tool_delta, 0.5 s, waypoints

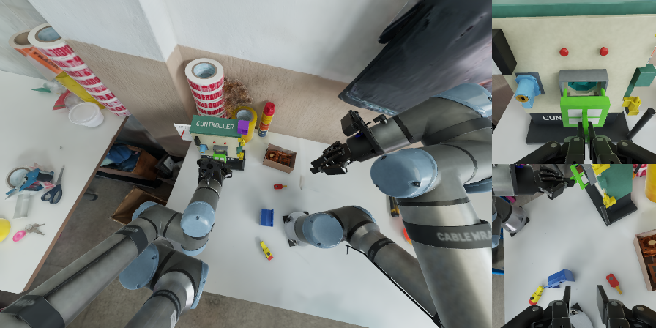R 263 435 177, -54 84 -11, 41 37 84, 33. L -72 586 239, 6 65 76, 100 0 -7, 7. Camera 762, 7 92 38, 100 -7 0

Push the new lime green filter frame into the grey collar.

R500500500500500500501 L509499510499501499493
